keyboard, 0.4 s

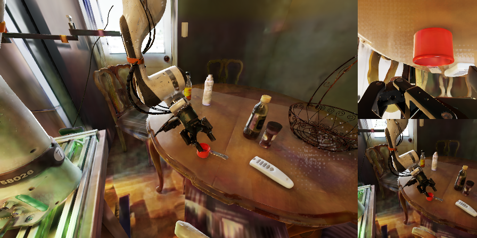R 118 363 364, 56 58 -59, 72 1 69, 80. Camera 412, 1 55 84, 100 -1 0

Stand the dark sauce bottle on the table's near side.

> d69 r76 w32 i5 q16 j14 z3
